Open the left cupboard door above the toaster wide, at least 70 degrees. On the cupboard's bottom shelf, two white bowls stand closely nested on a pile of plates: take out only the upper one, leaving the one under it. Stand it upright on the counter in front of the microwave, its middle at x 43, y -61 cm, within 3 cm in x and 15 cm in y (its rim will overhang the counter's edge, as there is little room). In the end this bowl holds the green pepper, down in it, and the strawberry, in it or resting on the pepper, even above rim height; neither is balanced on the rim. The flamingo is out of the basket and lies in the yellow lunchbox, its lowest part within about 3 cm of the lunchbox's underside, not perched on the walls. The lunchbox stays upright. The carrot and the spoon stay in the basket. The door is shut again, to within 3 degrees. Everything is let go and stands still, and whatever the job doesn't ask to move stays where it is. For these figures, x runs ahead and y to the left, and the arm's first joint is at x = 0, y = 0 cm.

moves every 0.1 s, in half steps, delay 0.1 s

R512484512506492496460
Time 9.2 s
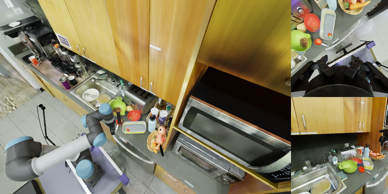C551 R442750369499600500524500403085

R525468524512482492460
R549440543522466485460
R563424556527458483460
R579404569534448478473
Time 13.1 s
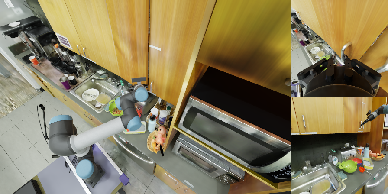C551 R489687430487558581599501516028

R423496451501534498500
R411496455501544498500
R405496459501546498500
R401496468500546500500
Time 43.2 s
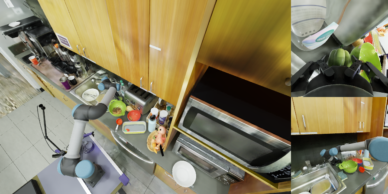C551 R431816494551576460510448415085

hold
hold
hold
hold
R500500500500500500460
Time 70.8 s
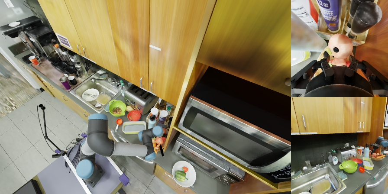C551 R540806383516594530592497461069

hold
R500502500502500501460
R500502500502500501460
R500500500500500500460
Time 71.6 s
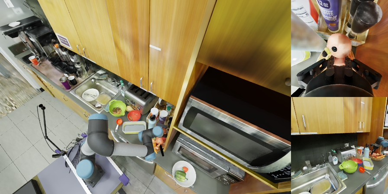C551 R540806383516594530592497461030

R496458489500500500469
R492424483
R490406478501498498490
R470406468496486494490
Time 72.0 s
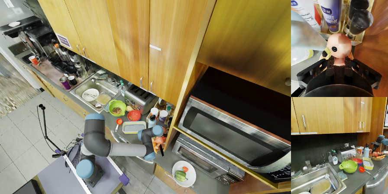C551 R539798381515594530592497462030

R454422460493474491490
R429448452486456487490
R416464448485448485490
R404478454482438481490
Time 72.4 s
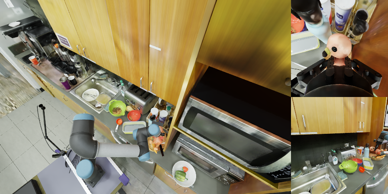C551 R530785374516595528597490480030

R405482463482438481490
R405490483482436481490
R406494496481436483490
R410500522482436481490
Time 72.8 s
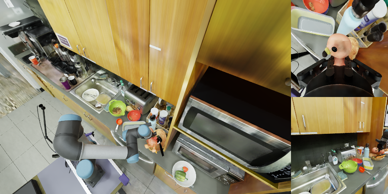C551 R513782368517596524595478521030

R413502534482436481490
R416508557482436481490
R418510569482436481490
R420514583483436479490
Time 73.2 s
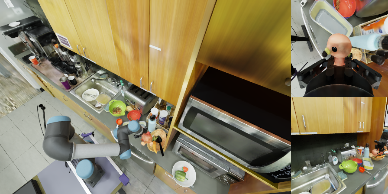C551 R498783375519596520575472560030

R421516586483436479490
R422516588481436479490
R422518588480436480490
R430518581483442484490
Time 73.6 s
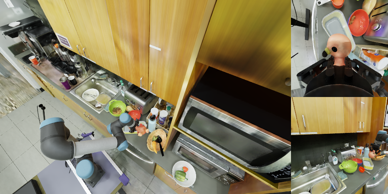C551 R484786391524595518541473587030

R436518572485446485490
R453512554490460489490
R465508541491470490490
R483504519495486496490
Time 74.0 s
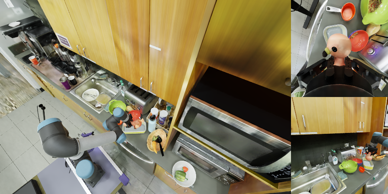C551 R473789404527595518510479597030

R494502508499494497490
hold
hold
hold
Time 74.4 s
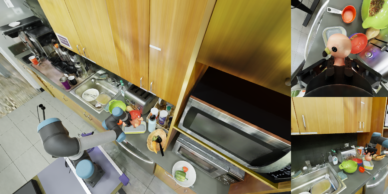C551 R471789405528594518505480598030

hold
R499522502499502502490
R501546503498504504490
R501572503498504504490
R499580502
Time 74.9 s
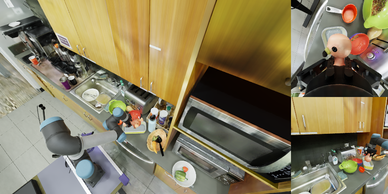C551 R472794406527595517507481598030

R498578499
R498570499
R498556499
R498548499
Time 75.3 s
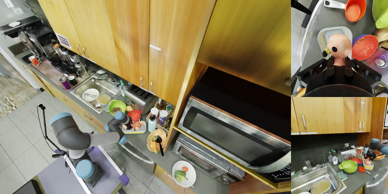C551 R472807406527595517507481598030

R498528499
R499514497
hold
hold
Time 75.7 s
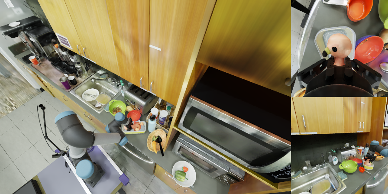C551 R472812406526595517508481598030

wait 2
R498500499500502500521
R498500499500502500521
R493482497500500500521
R490464493500500500514
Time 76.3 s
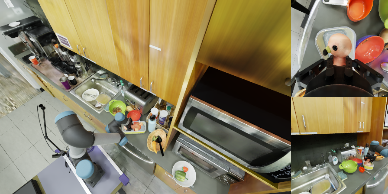C551 R472812406527595516508481598042

R482436490
R478424486
R471410481
R469406476
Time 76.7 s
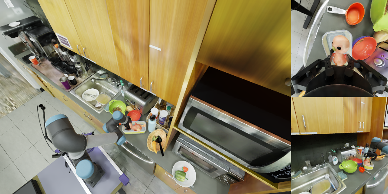C551 R468801404526595516508481598051

R467408470
R469414467
R475432472
R481448479
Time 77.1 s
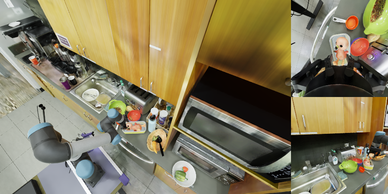C551 R463787399526595516508481598051

R491472492
R497486497
R500496500
hold
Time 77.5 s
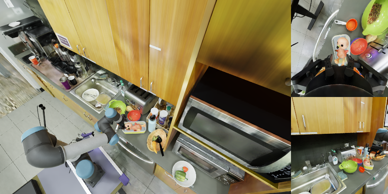C551 R461781396527595516508481598051

hold
hold
hold
hold
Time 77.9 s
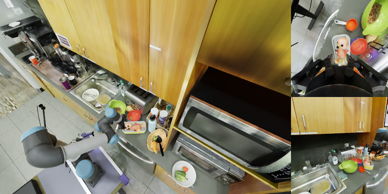C551 R461781396527595516508481598051

hold
hold
hold
hold
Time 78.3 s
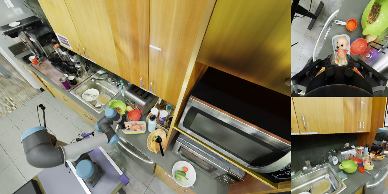C551 R461781396527595516508481598051

hold
hold
hold
hold
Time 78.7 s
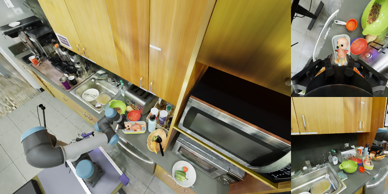C551 R461781396527595516508481598051

done
